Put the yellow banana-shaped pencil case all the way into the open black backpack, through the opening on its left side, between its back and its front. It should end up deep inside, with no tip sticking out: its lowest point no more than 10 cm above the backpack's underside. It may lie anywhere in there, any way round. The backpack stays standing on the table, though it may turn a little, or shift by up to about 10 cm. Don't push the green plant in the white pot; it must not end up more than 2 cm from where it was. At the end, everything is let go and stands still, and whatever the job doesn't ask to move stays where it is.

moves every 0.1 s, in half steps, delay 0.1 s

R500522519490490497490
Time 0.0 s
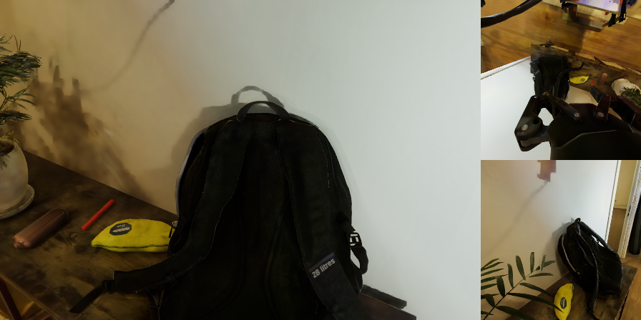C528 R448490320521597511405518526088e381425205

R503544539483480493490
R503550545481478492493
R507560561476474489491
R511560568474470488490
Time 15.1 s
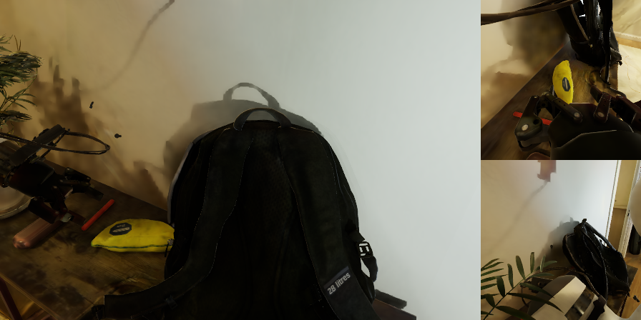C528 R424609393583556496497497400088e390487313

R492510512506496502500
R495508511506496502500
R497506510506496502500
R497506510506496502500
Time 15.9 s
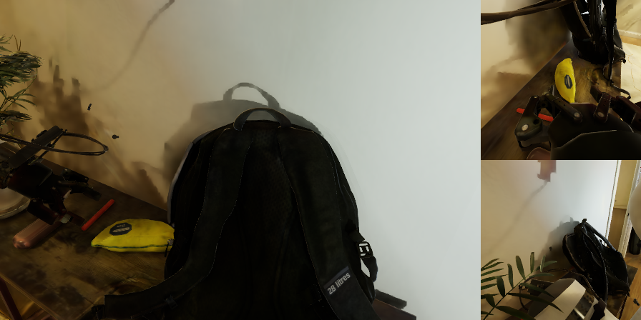C528 R422611394582557499499500400088e390488313

hold
R503498497
R503498497
R503498497
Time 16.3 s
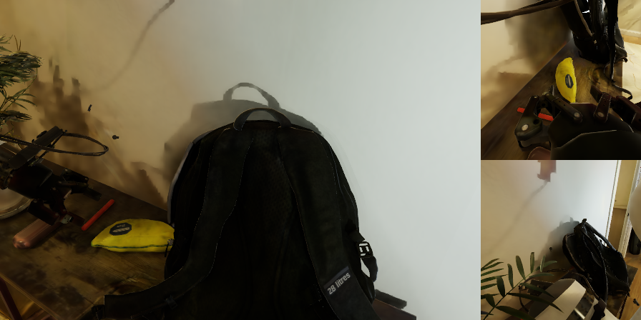C528 R423611394582557500499500400088e390488313

R501498496
R501498498
R499496498
R498496499
R498496499
R529468488498502499482
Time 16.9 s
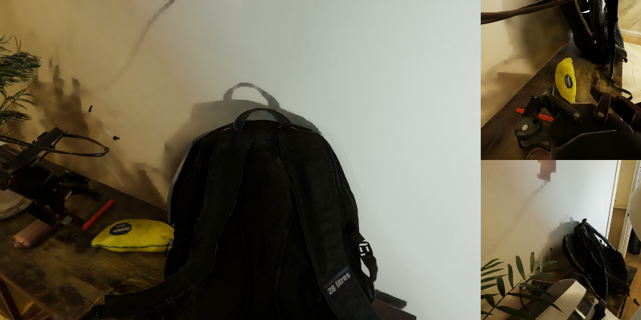C528 R423611394582557499500500400088e390487313

R560442474497504497482
R585420463495506496468
R598406455494506498478
R601402449492506500468
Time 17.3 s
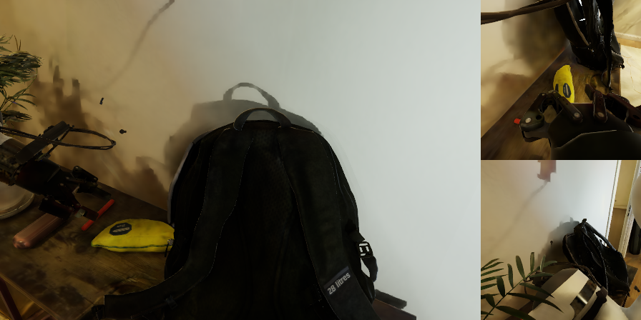C528 R432603391584554497497500400057e393481311

R598402446491504501478
R597404444489504501464
R592406445489502501471
R592406447487502500462
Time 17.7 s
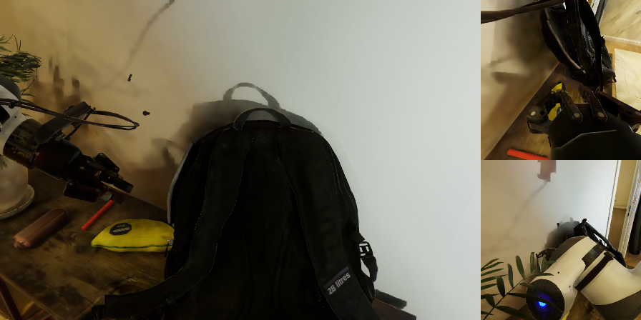C528 R448590385585552492492498400028e399469307

R589406448487502500472
R560432462489500503481
R532460476493498504490
R508482488493496504500
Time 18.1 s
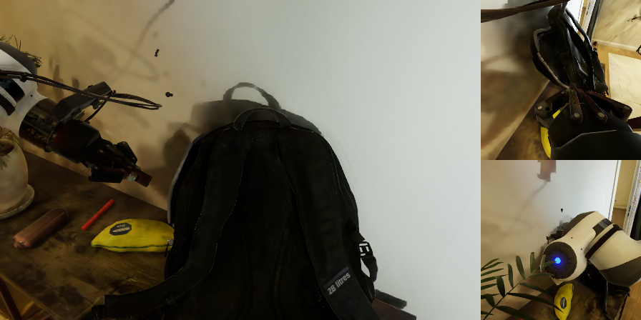C528 R460579379585551489489496401000e402460303

R497494495493494504500
R496498501493494504500
R495496503494496505500
R497494503
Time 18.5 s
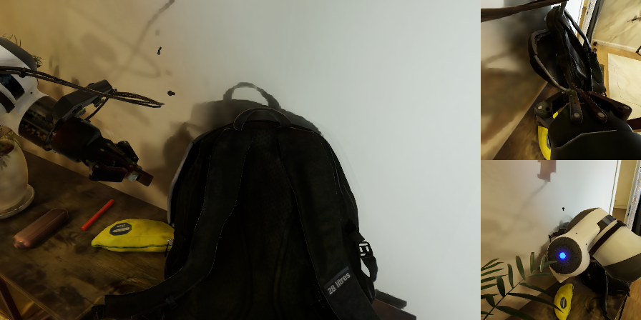C528 R460579378585551489491494401000e403458302

R497494503
hold
hold
R501504496
